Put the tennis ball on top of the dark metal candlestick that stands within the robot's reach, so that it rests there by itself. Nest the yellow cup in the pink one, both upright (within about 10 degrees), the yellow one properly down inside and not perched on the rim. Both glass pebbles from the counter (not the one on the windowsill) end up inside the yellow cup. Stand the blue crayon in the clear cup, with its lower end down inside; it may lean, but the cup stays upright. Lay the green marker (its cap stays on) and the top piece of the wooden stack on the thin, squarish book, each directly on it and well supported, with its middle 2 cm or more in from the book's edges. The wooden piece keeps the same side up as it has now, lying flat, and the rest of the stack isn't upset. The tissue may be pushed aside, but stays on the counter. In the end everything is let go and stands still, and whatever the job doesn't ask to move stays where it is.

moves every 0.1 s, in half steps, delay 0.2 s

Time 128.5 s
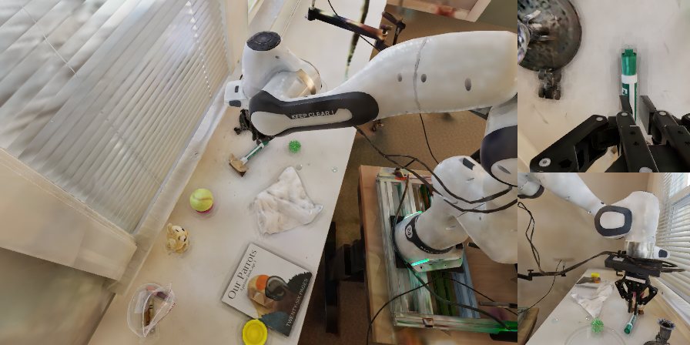C563 R500688370496600499567502426016e597579311

R489500493501496496500
R492498496
R492496496
R492494496
R492494496
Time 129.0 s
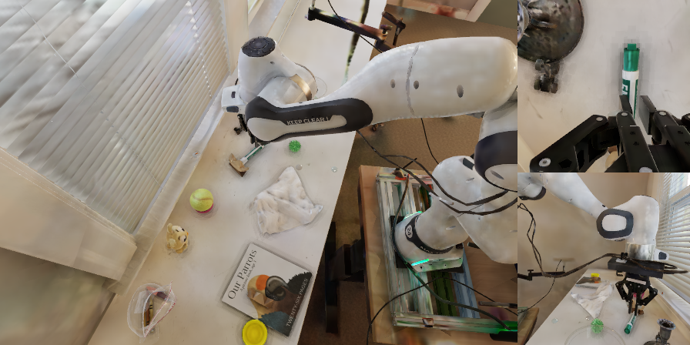C563 R499689369498600500571502429016e595580310

R495496497
hold
hold
hold
hold
hold
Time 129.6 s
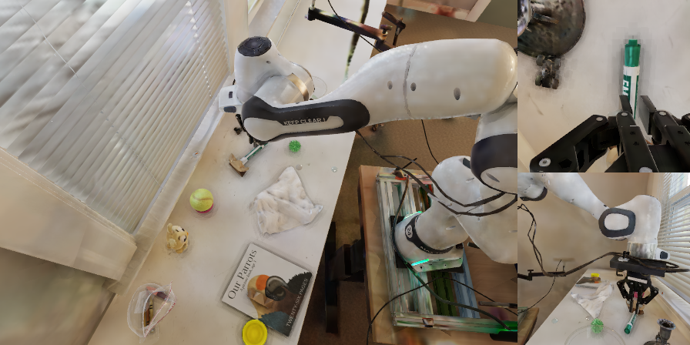C563 R498688368499600500571501430016e594580310

hold
hold
hold
hold
R501514497502500499524
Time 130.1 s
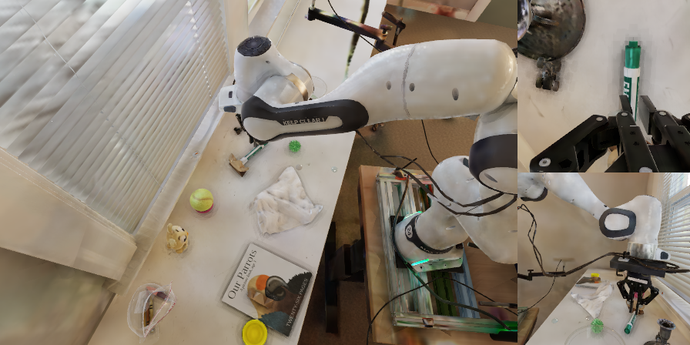C563 R498689369499600500571500429016e593581310

R503528497501500497524
R504538499501502497520
R504542501502502499511
R503542503
R501536504
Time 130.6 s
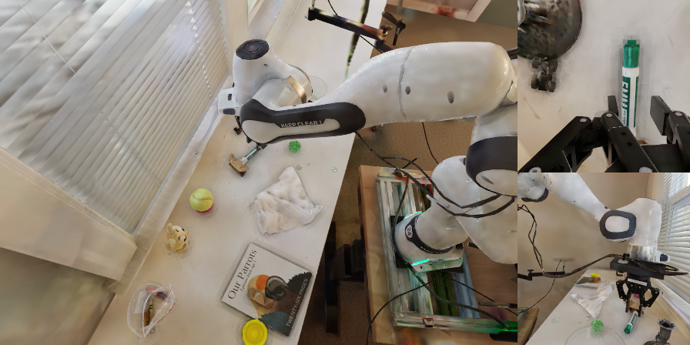C563 R498691368501600499570499428040e592581309

R501532504
R501530504503500503500
R501528504
R499526503
R499520503
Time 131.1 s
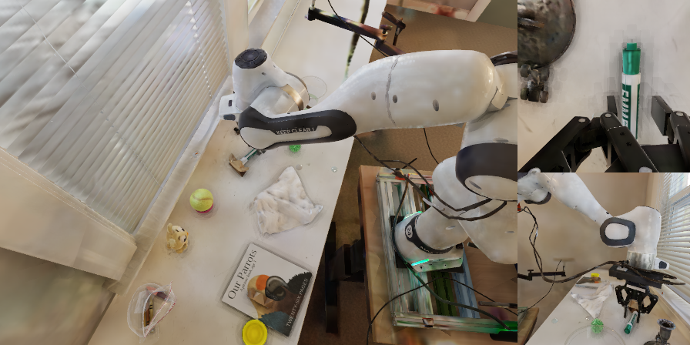C563 R499696368502600500569498428040e589583308

R499514504
R499510504
R499508504
R499508504
R501508502
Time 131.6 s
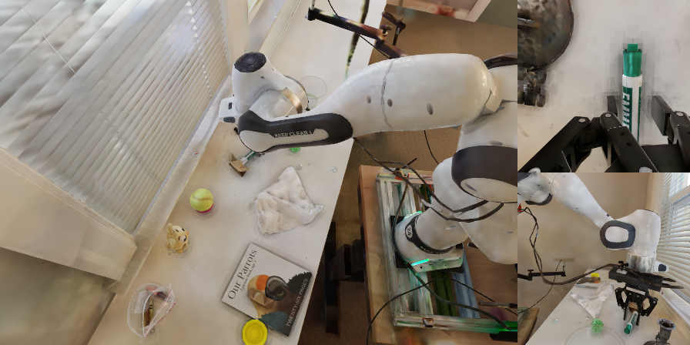C563 R499698368502600500569499427040e588583308

R502504499
hold
hold
R501496497
R501496497
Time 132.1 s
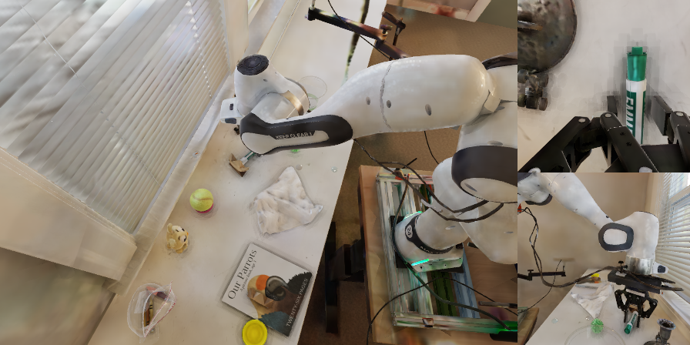C563 R499699369501600501569500428040e588583308

R501496497
R501496497
R501496497
hold
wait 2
R501500497499500498460
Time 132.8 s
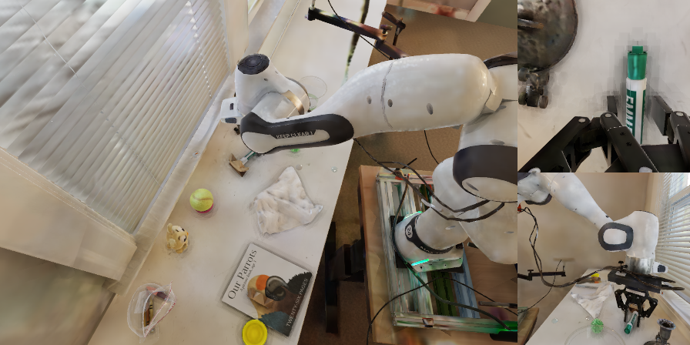C563 R499698368500600501569501428040e588583308

R499502498499500498460
R500502500499500498464
R500502500499500498474
R500502500499500498483
R500502500499500498483
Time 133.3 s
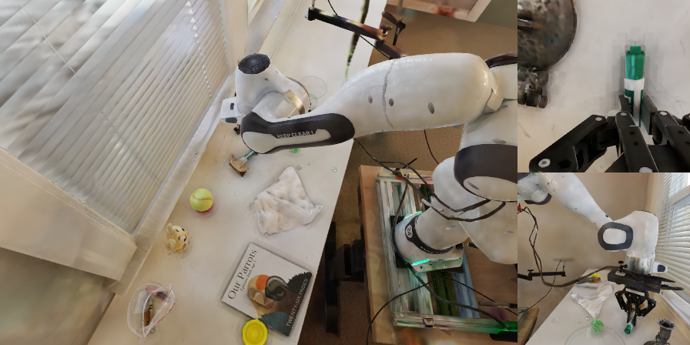C563 R499698368500600501569501428017e589583308

R500456500499500498483
R500410500
R500398494500506500490
R503400491502514499490
R511414463502524499490
R516424440504532499490
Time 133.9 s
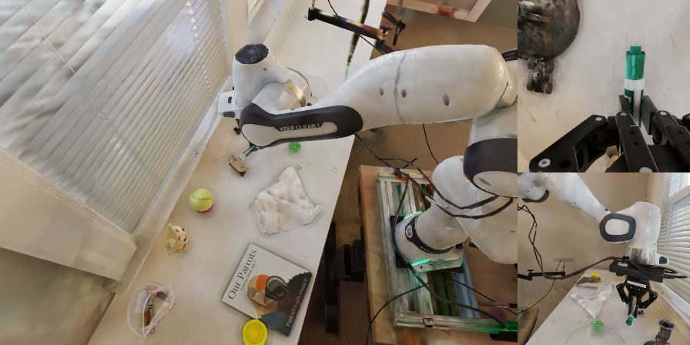C563 R498690367500600500569500428017e593581309

R518438420504536499490
R522450408502538499490
R525462405500538500490
R524474433500528500490
R524480435502528499490
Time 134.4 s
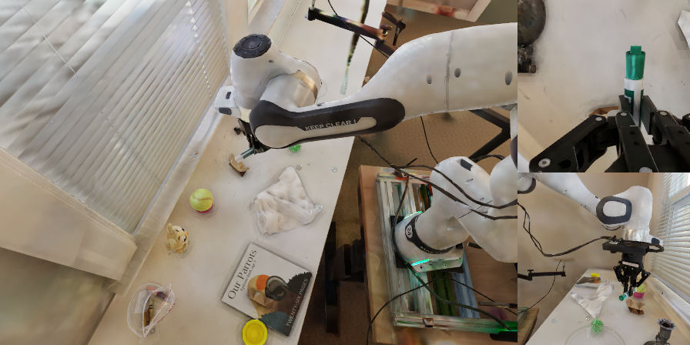C563 R499677353500600500553500415017e605577312

R526482432502530499490
R526480420504534499490
R519484439504526499490
R520486434504526499490
R521488432504530499490
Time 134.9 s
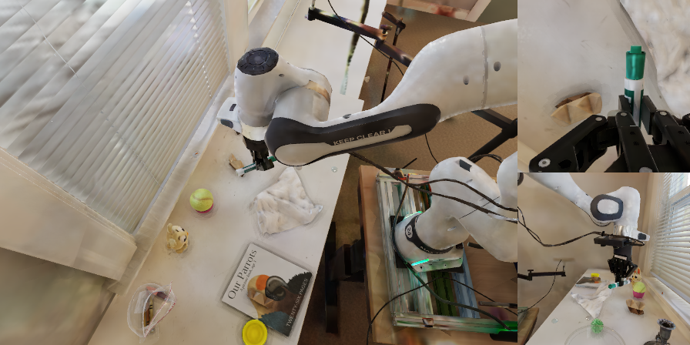C563 R501674340500600499540499408017e613575314

R524490420504534499490
R520492440504526499490
R519494439504526499490
R521496436504530499490
R523496425504534499490
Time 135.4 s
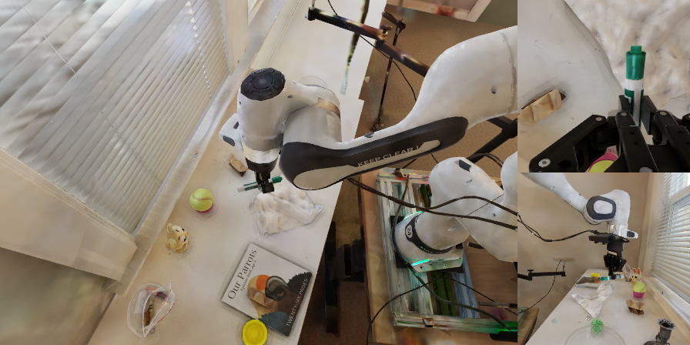C563 R503672325500600498524498403017e618575315

R519498443506526498490
R520500440506526498490
R519504439506530498490
R521506425506534498490
R517506444506526500490
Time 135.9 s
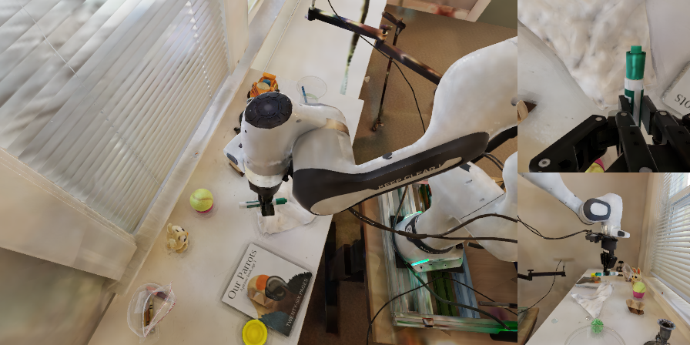C563 R505672311501600498508498400017e620574314

R516510440504528501490
R515514438504530501490
R513518426503534501490
R508516442503526503490
R507524439501528504490
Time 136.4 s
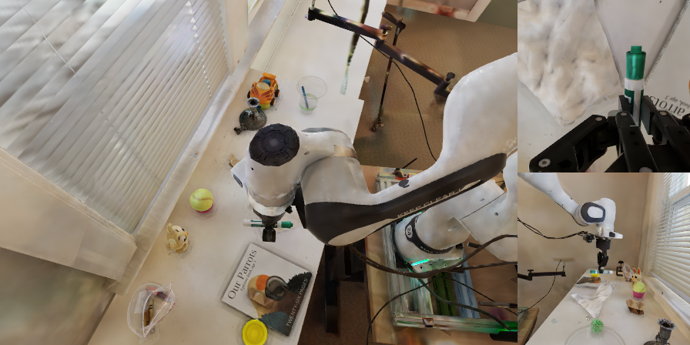C563 R508673297502600499492500400017e621574313

R506534437501532502490
R509542425501536502490
R504536442501528502490
R500548449503528501490
R497556459503528501490
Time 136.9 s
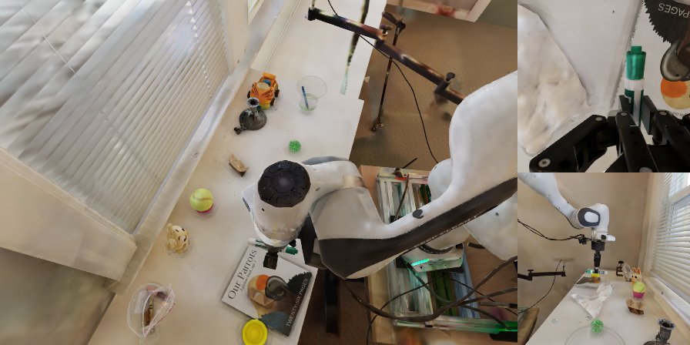C563 R510677285501600499477500403017e621574311

R495562461503528501490
R494556468503524501490
R492552477503520501490
R491548486501516502490
R491544492500514500490
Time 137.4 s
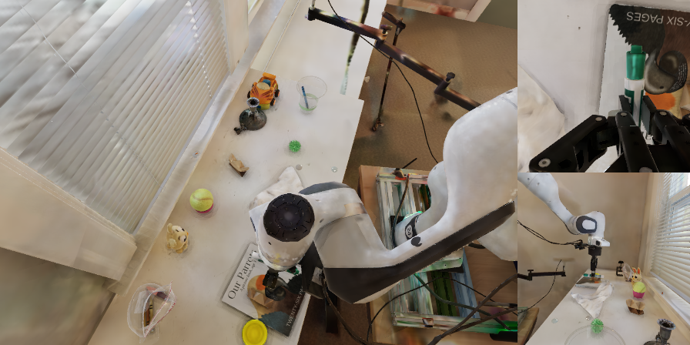C563 R511686277501600500464500407017e618574308

R492538496500512500490
R492534496501512502490
R493532498501510502490
R493532498501510502490
R493532498503510501490
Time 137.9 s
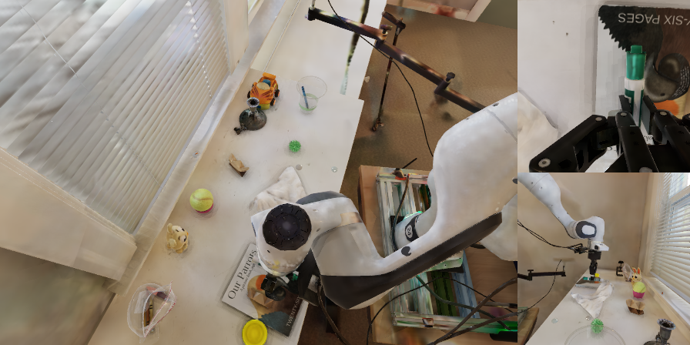C563 R511690276501600499460500408017e615574307

R493528498503510501490
R493522498503508501490
R493516498501506502490
R491512499
R493512498
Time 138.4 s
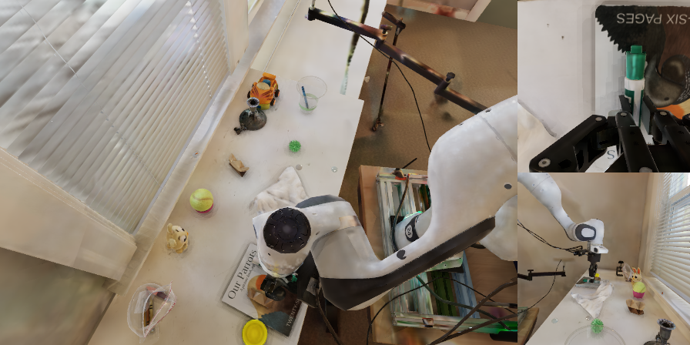C563 R511693276501600500458500409017e614574306

R494510500
R496508499
R497506499
hold
hold
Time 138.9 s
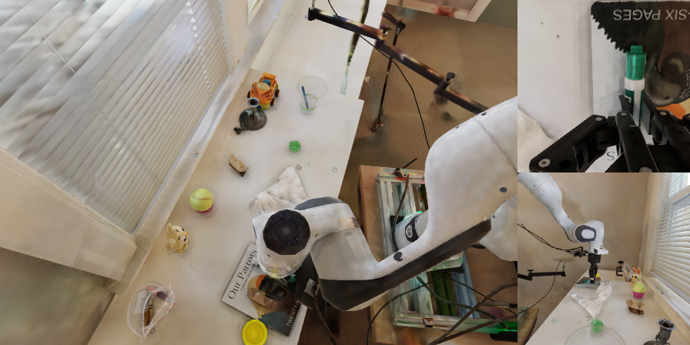C563 R511695276500600500456500410017e613575305

hold
hold
R500498500500500500519
R500498500500500500519
R500498500500500500519
R500498500500500500511
